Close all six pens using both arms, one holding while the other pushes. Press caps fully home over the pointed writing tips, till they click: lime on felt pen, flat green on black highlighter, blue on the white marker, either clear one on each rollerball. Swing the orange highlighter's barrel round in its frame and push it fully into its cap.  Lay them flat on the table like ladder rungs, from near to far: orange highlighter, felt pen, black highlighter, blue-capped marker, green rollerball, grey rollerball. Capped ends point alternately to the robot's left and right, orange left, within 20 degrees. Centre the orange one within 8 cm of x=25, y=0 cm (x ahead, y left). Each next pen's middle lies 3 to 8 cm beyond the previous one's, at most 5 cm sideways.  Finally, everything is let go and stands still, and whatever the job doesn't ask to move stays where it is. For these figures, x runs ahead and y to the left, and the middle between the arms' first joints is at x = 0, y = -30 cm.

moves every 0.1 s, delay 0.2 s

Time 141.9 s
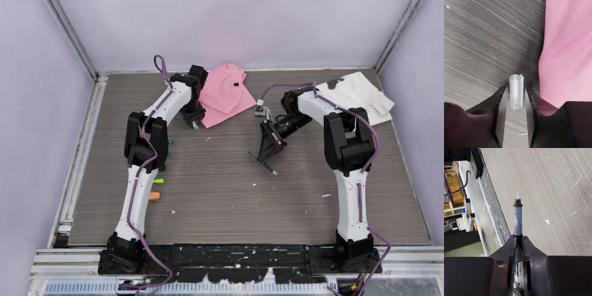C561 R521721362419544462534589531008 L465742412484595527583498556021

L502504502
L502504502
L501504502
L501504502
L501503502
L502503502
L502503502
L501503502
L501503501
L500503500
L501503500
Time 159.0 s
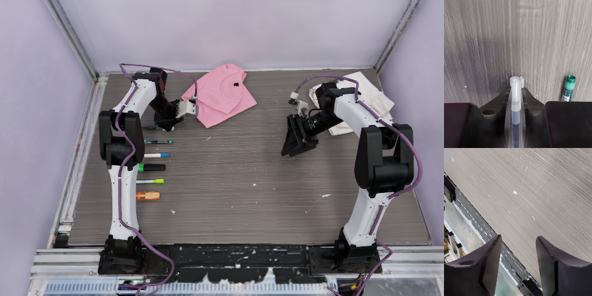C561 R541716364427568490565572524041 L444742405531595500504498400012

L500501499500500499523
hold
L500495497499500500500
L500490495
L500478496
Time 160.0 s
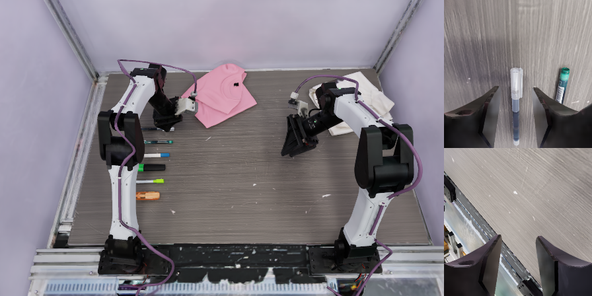C561 R541716364427568490565572524041 L444737405531595500504498400036

L501458494517500498500
L502463497517500498500
L502473499513500498500
L502480501510500499500
L502487503507500499500
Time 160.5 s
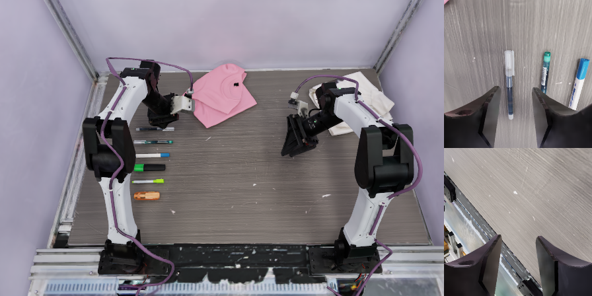C561 R541716364427568490565572524041 L444724400532594511504510401036

L502491503505500499500
L501491503505500499500
L501491503505500499500
L502491503505500499500
L502490503505500499500
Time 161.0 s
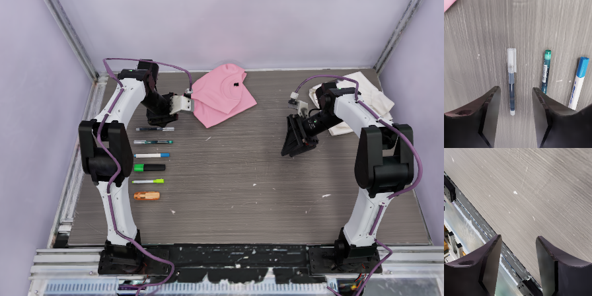C561 R541716364427568490565572524041 L444722400533594514504513401036

L502490503505500499500
L501492503503500499500
L501497501
hold
L501503500
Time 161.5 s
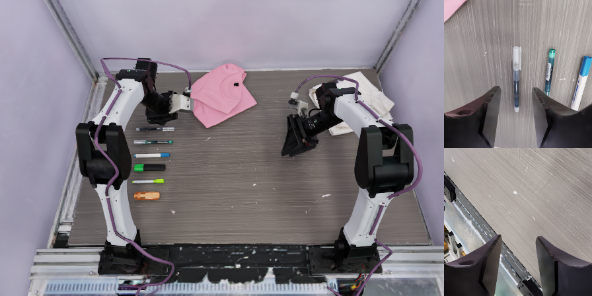C561 R541716364427568490565572524041 L444719401533593518504518402036

L501503500
L501503500
L501502500
L501502500
L501502500
L501502500
L501502500
L500502500
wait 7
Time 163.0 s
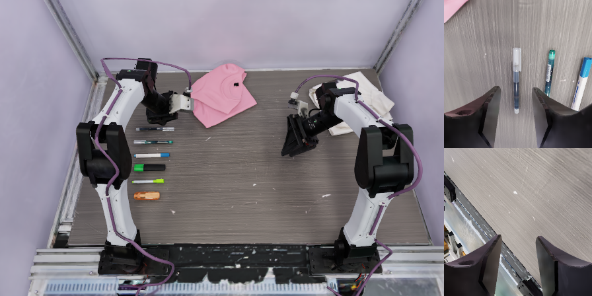C561 R541716364427568490565572524041 L444720401534593518504517402036

hold
hold
hold
hold
hold
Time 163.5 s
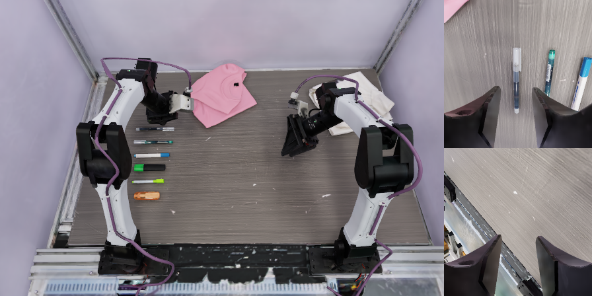C561 R541716364427568490565572524041 L444720401533593518504517402036

hold
hold
hold
hold
hold
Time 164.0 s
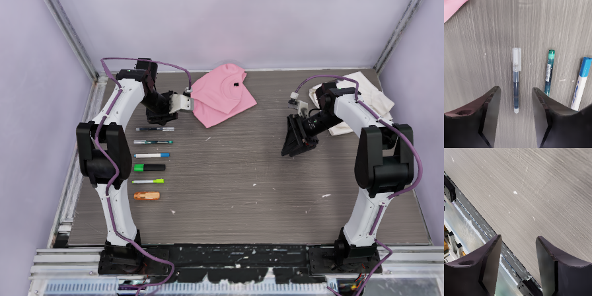C561 R541716364427568490565572524041 L444720401533593517504517402036

hold
hold
hold
hold
hold
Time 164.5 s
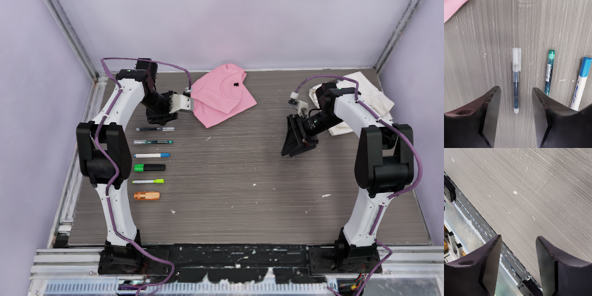C561 R541716364427568490565572524041 L444720401533593517504517402036

done
